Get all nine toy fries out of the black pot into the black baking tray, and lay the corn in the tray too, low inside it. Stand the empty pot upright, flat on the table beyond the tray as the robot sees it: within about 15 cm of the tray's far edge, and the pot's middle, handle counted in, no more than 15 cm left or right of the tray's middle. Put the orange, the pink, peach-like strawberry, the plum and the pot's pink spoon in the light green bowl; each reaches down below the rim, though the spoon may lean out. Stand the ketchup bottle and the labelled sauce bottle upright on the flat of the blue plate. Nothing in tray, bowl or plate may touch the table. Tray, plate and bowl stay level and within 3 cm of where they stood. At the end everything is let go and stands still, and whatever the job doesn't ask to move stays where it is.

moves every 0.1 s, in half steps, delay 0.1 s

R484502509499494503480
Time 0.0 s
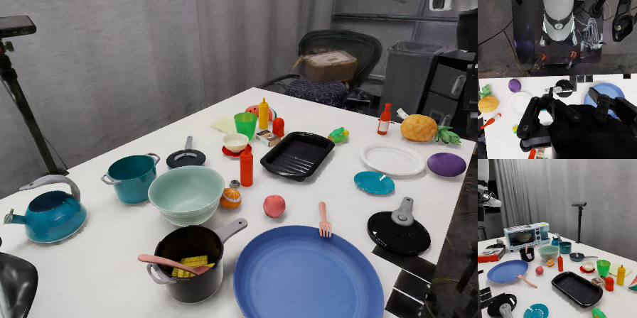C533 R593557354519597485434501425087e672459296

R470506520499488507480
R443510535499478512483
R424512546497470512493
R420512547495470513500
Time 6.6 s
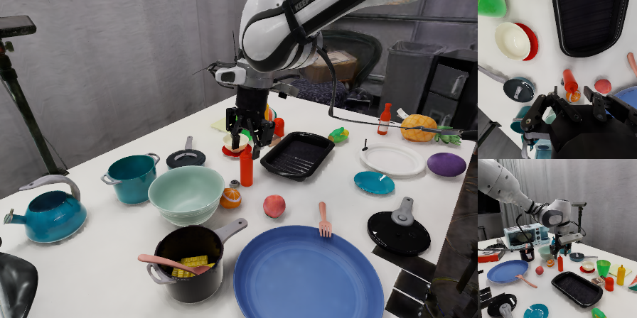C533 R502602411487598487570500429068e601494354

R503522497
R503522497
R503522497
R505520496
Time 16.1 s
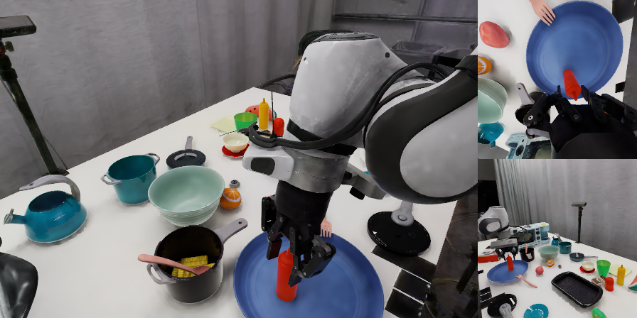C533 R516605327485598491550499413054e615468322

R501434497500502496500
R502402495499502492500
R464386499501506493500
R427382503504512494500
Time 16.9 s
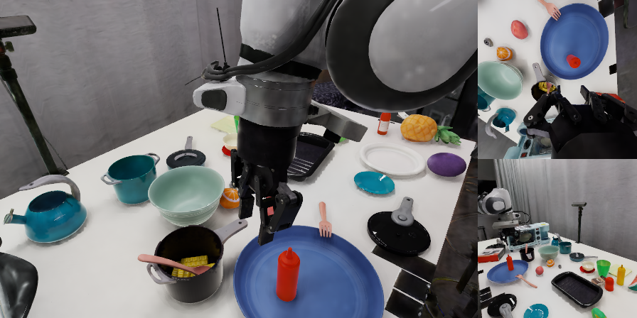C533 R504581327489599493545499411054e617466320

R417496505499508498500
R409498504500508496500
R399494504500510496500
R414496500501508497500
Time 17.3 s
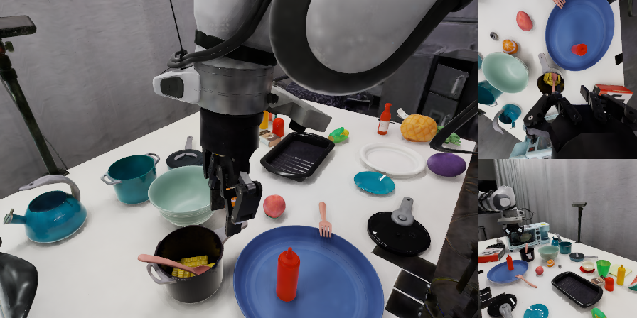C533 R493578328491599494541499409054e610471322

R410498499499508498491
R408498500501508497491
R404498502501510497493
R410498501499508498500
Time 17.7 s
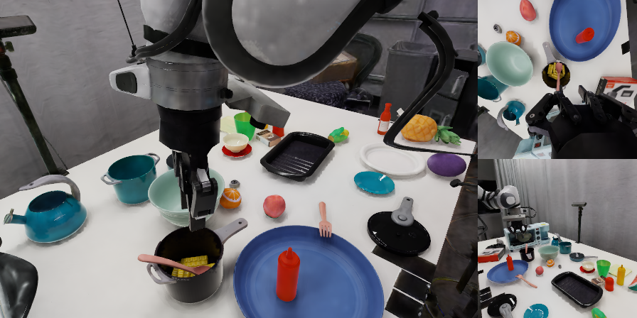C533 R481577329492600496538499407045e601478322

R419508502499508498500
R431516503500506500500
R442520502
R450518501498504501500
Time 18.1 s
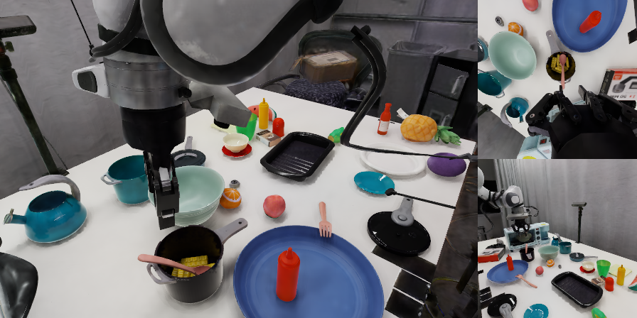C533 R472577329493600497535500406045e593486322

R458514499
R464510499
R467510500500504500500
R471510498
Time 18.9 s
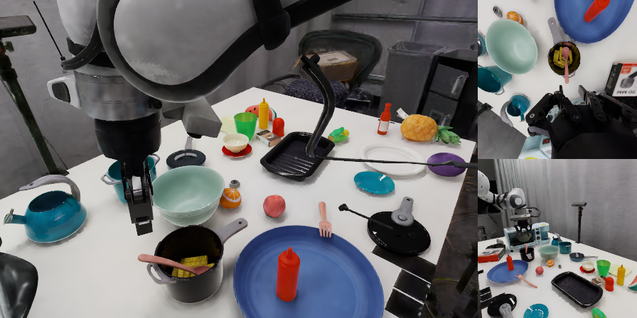C533 R464579329493600498533500406045e587495322

R490502498
R493502499
R493504499
R493504499
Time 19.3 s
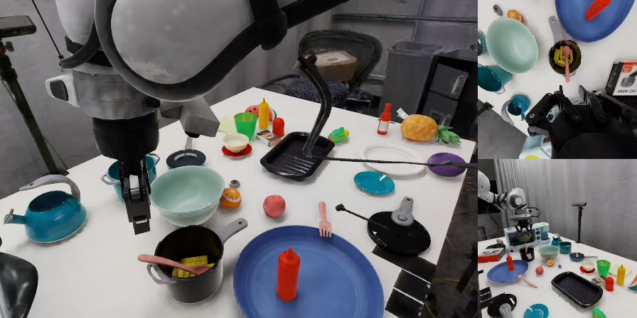C533 R463579329492600498533500406045e587495322

R495504498
R497502497
hold
hold
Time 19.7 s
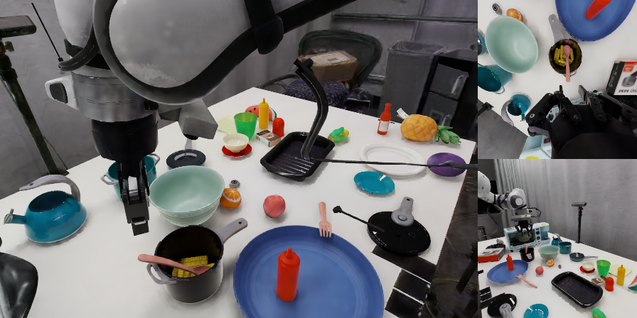C533 R463580330492600498533500406045e586496322

R498498496
hold
hold
hold
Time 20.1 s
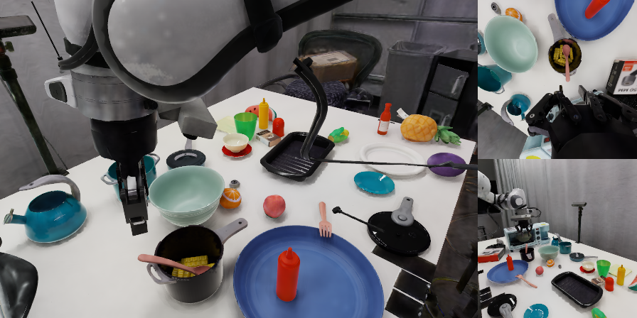C533 R463579329492600497532500405045e586496322

hold
hold
hold
R491528495502498504500
R481556491501498506500
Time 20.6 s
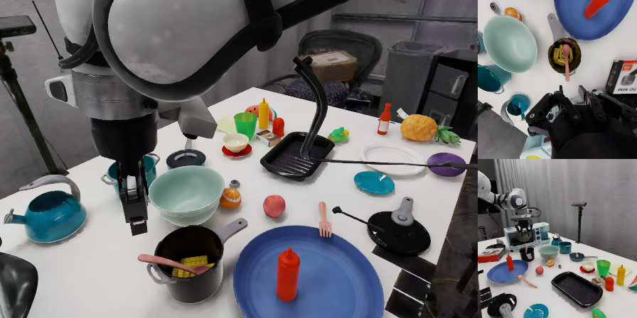C533 R463579329492600496532499405045e586497323

R478566490501498506500
R484578494
R490574498
R496562500
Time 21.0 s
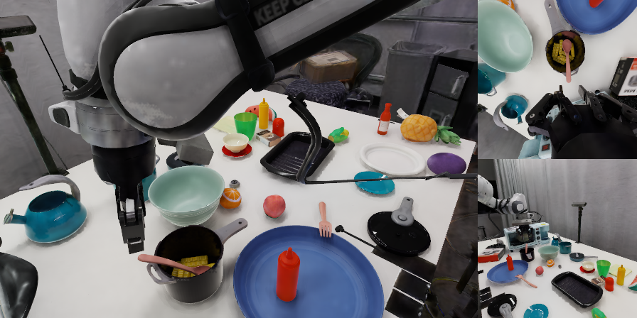C533 R460589328490599495532499405045e584500323

R498550501
R501540502
R503532501
R505526502505498502500
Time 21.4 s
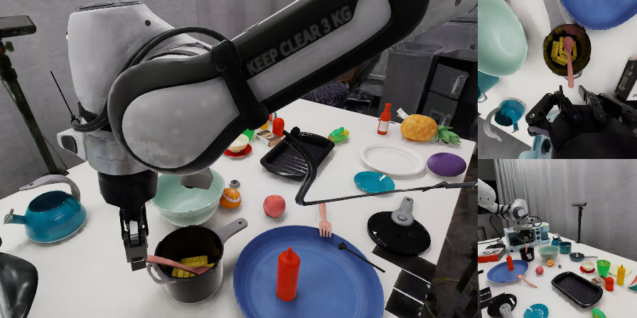C533 R459597328489599495532498405045e582504323

R505522502505498502500
R508520503506498499500
R508518503506498499500
R511514504505498498500
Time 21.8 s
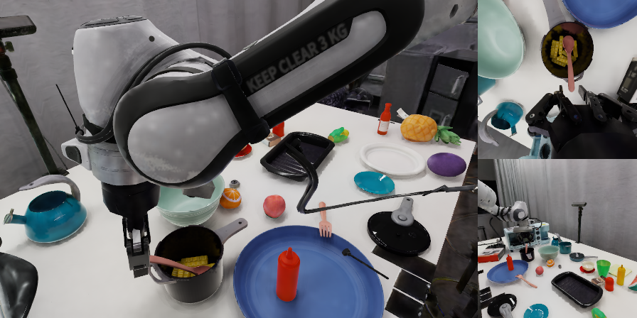C533 R460600327489599494532498405045e582505323

R515512504505498496500
R515510504505498496500
R515506504505498498500
R513504505505498498500
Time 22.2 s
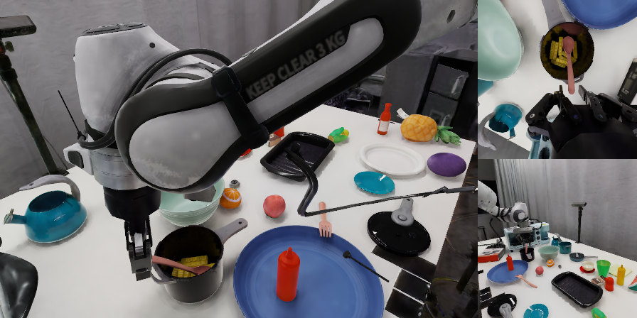C533 R460602327490599494532498405045e582505323

R513502505505498498500
R511500506505498498500
R511500506505498498460
R511500504505498498460
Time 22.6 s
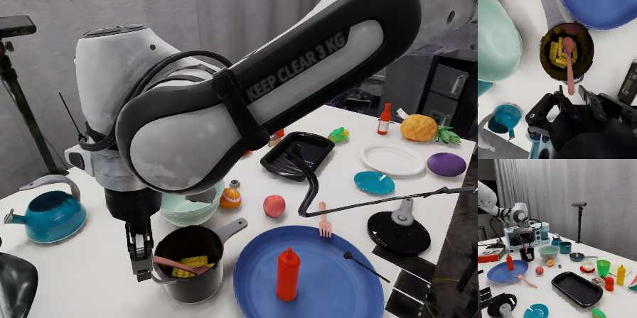C533 R460602327490599494532498405044e582505323

R509498505505498498460
R506496504505498498467
R505494502504500498477
R504494500502500499486
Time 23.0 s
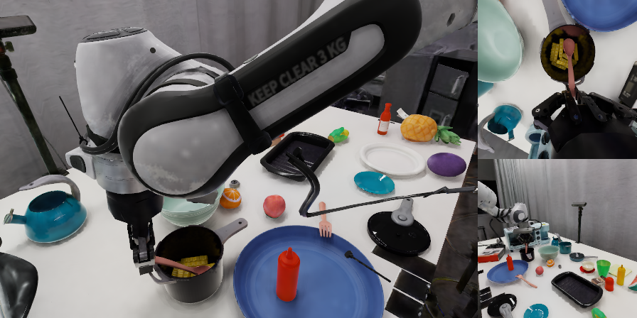C533 R461603328491600496533499406013e582505323

R504494500502500499486
R504496500500500500486
R504498500
hold
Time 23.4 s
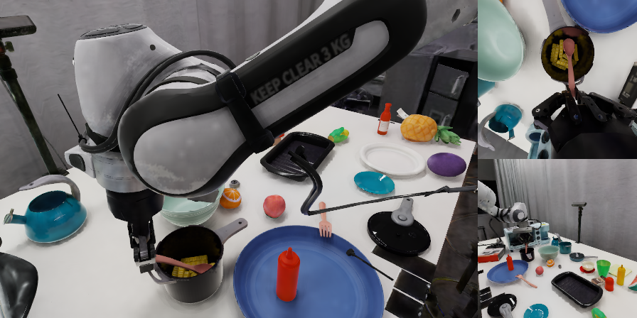C533 R462602328491600497534500406013e582504323

hold
hold
hold
hold
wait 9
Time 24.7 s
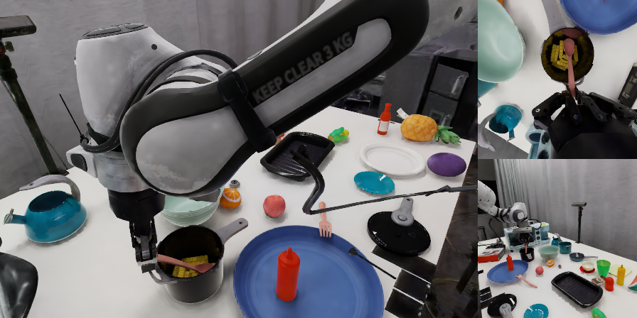C533 R462602328491600497534500406013e582504323

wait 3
R496488495
R491476495
R493448494500500496490
R498422495499500492490
R494394511503484492490
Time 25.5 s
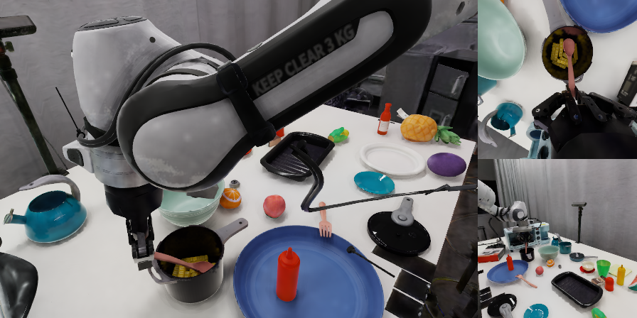C533 R461599327491600497533500406013e582503323

R489376529507470497490
R490386566511456500490
R495404595512450501490
R492450609512452503490
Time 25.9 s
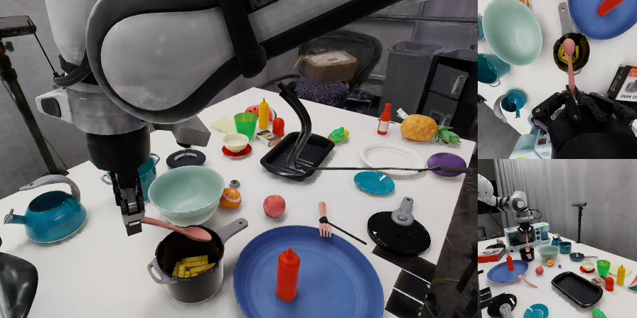C533 R459582332491600498545503411013e584501323

R486486610513456505490
R482512596511460506490
R480542577511460506490
R481566564511460504490
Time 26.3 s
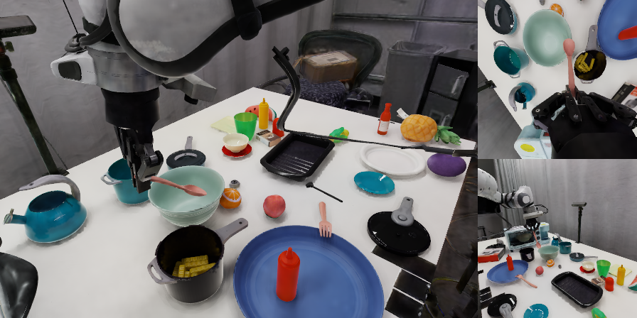C533 R459577348488599502562509422013e585501328

R485578553512462501490
R488586536512464501490
R490584522509466500490
R492574510509470500490
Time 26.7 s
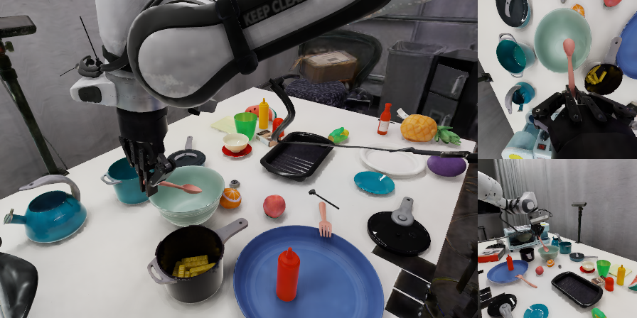C533 R458587356486599504574513434013e584505332

R494550505507478501490
R494540505504486500490
R495534504504490500490
R494534507503492501490
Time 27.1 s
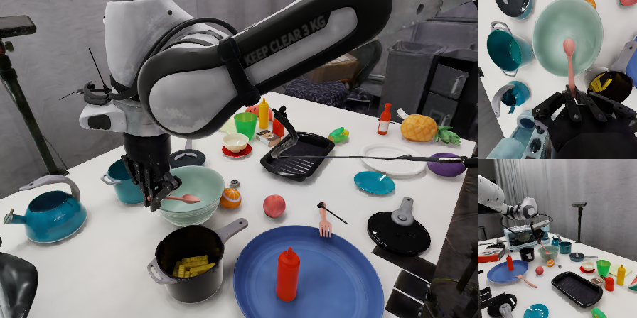C533 R458595356486599505579514440013e583507332

R494534507503494501490
R494530507502494499490
R494528507502494499490
R493526508502494499490
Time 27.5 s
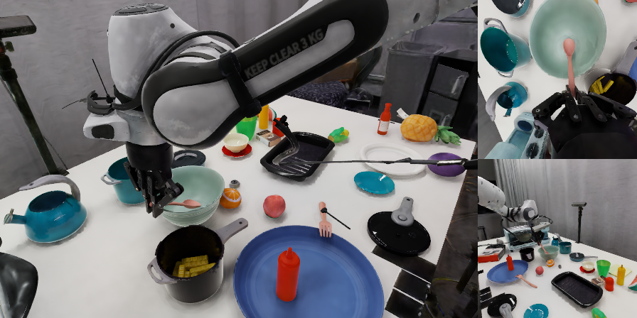C533 R459599356486599505579514441013e583508332

R493526508503494501490
R494522507502494499490
R497518508504494498490
R497514508504494498518
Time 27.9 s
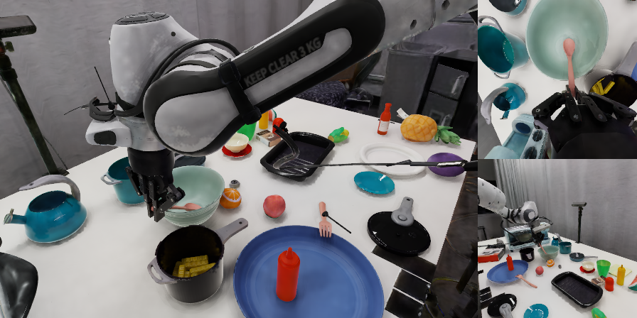C533 R459601356487599505580513441013e582509333

R497512508504494498518
R496512506502496499518
R496512506502496499511
R496510506
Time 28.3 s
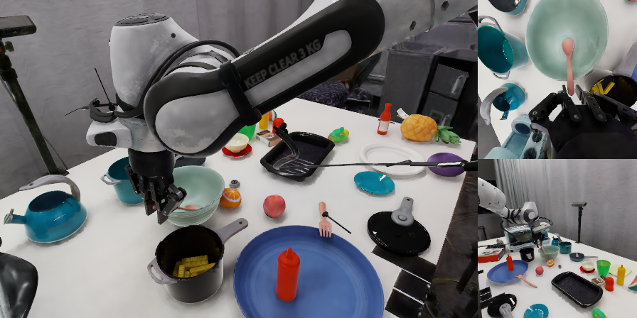C533 R459602356487599505580513441031e582509333

R496510506
R494508507
R494506505
R493502503
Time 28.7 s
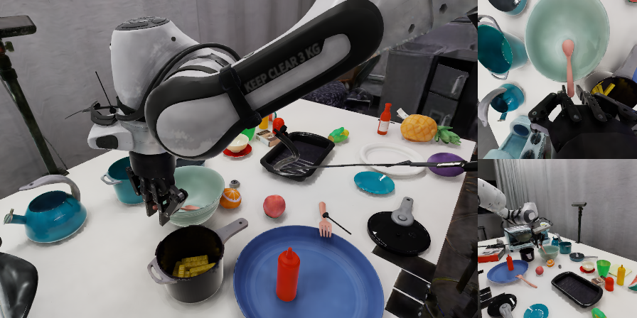C533 R460603357488599506581513442032e582510333

R493500503
R496498500
hold
hold
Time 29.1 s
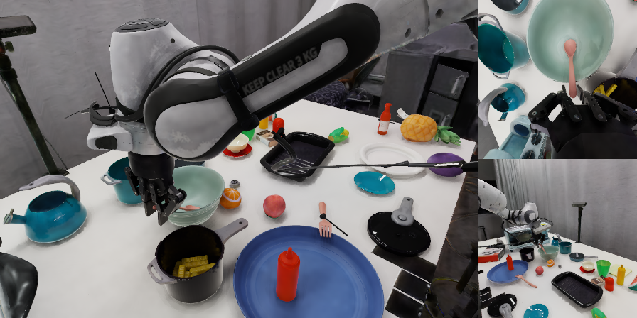C533 R459603357487599506581514443032e582511333

hold
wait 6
R503486501
R503472501
R510440507495504502500
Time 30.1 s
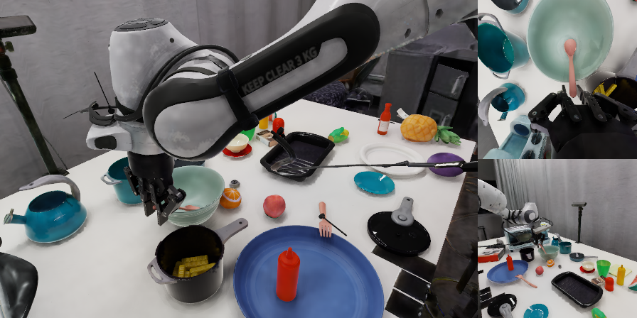C533 R459603357487599506581514443032e582511333

R518414511490508507500
R542416529485512511500
R567430540482516513500
R583450548482518513500
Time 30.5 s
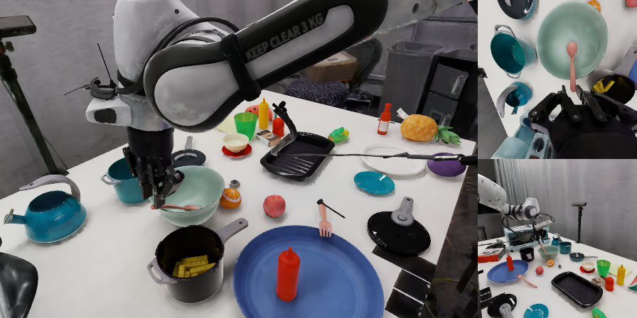C533 R459593361483599503578515439032e585506336

R595472549480518514500
R600484547480518514500
R599488545481518515500
R601492544481520515500
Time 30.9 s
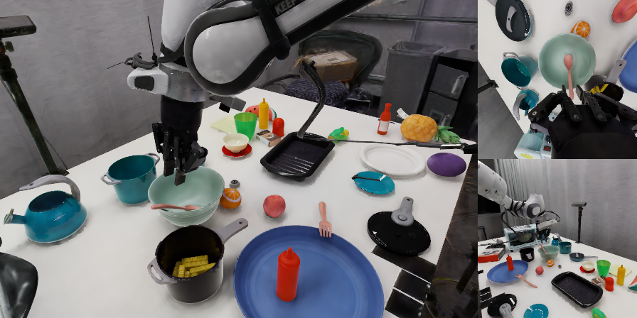C533 R468589371477597495571514431032e593495342

R601496544481520515500
R599498543481520515500
R598502546480520514540
R597504548480520514540
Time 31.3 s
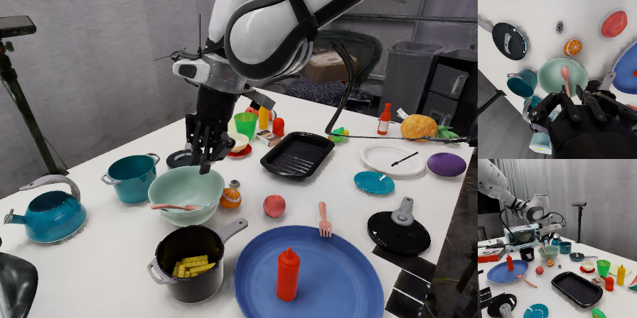C533 R479590380469594487564510424033e603488348

R592506548482520513540
R590506549482520513536
R584506545483518512526
R575504539485516511517
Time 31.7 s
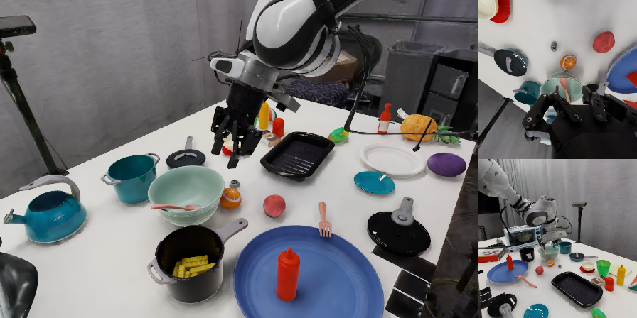C533 R491592388463590479556504418066e611484354

R563502533489514509508
R547498521493512508500
R536502512494510507500
R530506508495510504500
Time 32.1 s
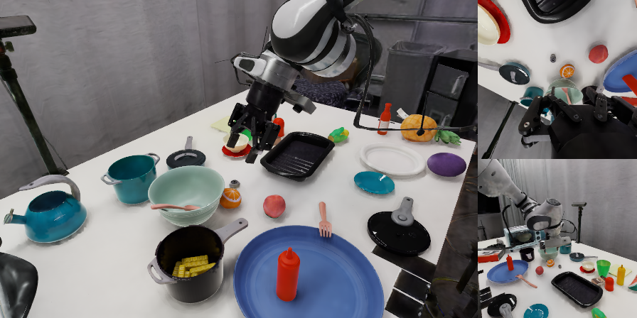C533 R498593394458587475552500415079e616484358

R527510507497510503500
R526512508497508503500
R524514509498508505500
R521514512498508505500
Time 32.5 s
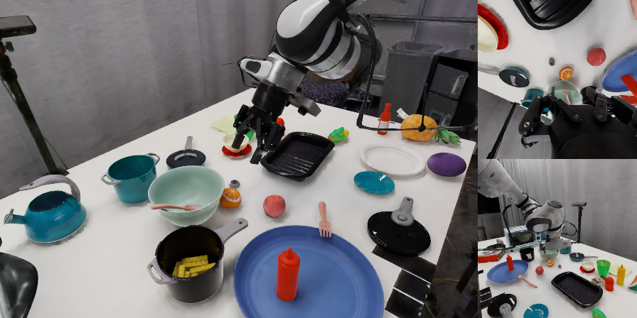C533 R501595395457586473551498414079e618484359

R519516513497508503500
R517516512497508503500
R513514509497508503500
R510510507499506503500
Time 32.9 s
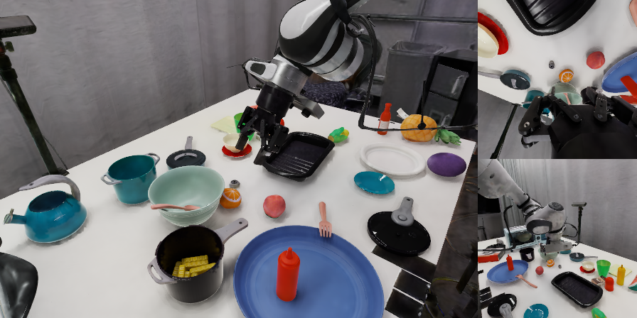C533 R503596396456585472550497413079e619484361

R509506505500506504500
R506504504500506504500
R506504504502506504500
R509506505501506502500
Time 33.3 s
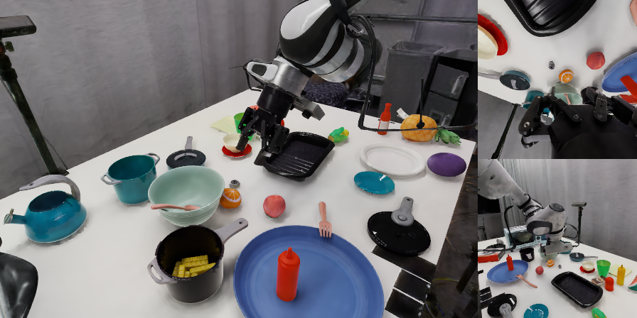C533 R503597397455585472549497413079e619484361

R508506503
R507502501
R505498502
R504496500
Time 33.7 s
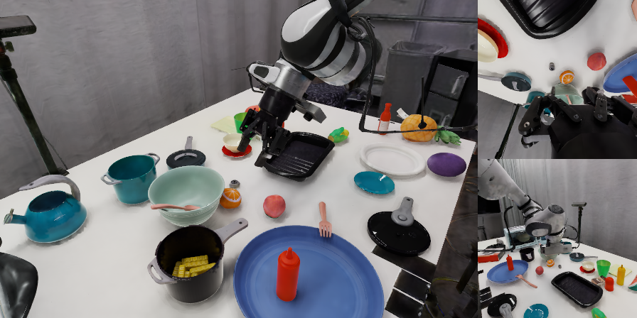C533 R503598397454584472547497412079e619484361

R504496500
R504494500
R504496500
R504496500
hold
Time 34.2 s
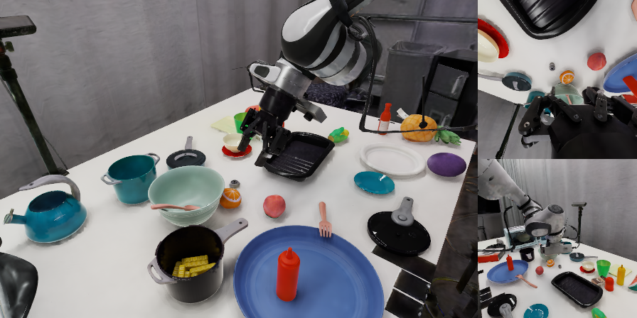C533 R503597397454584473547498412079e619484361

hold
hold
hold
hold
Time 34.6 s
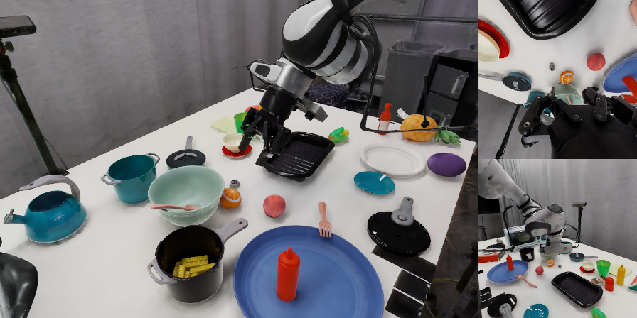C533 R504597397454585473547498412079e619484361

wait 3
R484526490
R471550480
R457572473502498499500
R446588474
R443590480
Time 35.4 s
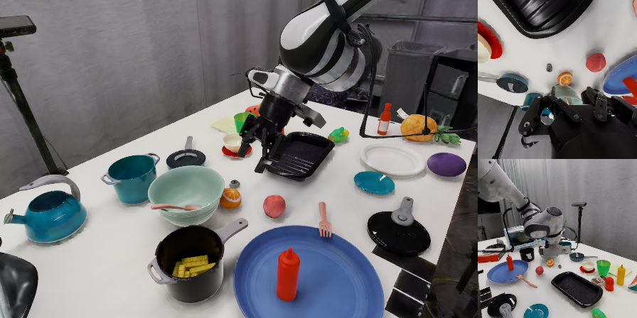C533 R503602394455585472548497412079e617485361

R444582488
R452562500
R457552506
R462544508
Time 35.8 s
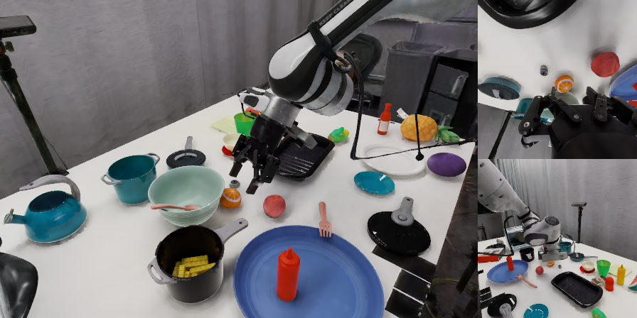C533 R498612389455585472548497413079e612491363

R464540508
R466538507
R468536506
R470530507
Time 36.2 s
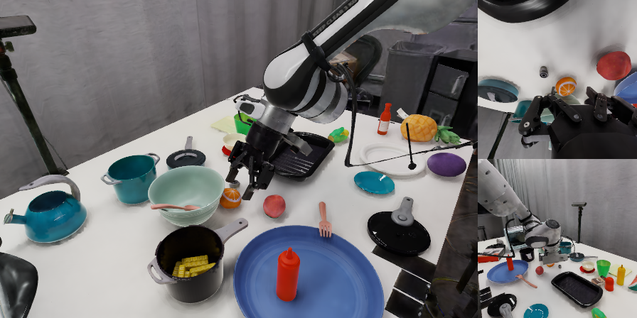C533 R496615389455585472548497413079e610495363

R472530506
R472530506
R472532506
R475528507503502501500
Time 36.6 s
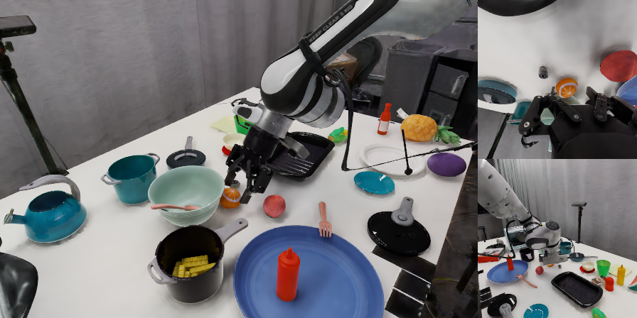C533 R494617388455585472549497413079e609496364

R477524508501504502500
R478520510
R480518509
R479516507
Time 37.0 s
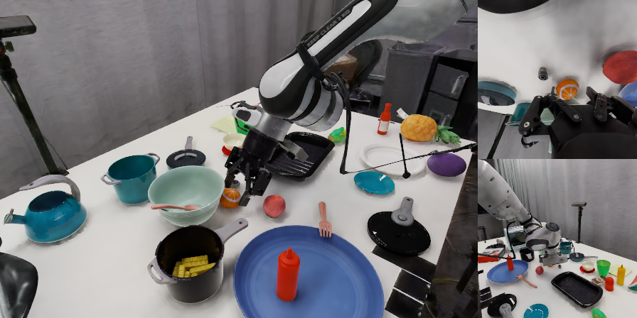C533 R494619388454584472548497413079e608498364

R479516507
R483514506500502500460
R486510502500502500460
R489506500500502500460
